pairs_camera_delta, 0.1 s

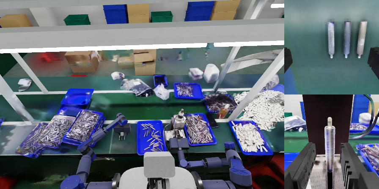R 310 338 1227, 0 -73 68, 100 -2 -2, 22. L -178 379 1320, 3 72 69, -100 1 3, 69. Camera 1310, -3 -67 -74

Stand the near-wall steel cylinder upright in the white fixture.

R: position x=+0 y=+3 z=-8 rotation rx=+0.1 ry=-0.1 rz=-0.1 grip=-1 | L: position x=+0 y=+0 z=+0 grip=+1
